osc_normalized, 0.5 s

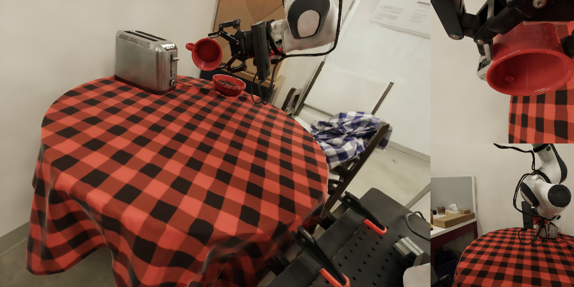R 706 -24 221, 72 54 -43, -27 -36 -90, 81. Camera 168 407 345, 59 -60 -54, -59 -77 22

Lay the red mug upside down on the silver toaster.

[0.363, 0.009, 0.090, -0.367, -0.441, -0.001, 0.07]
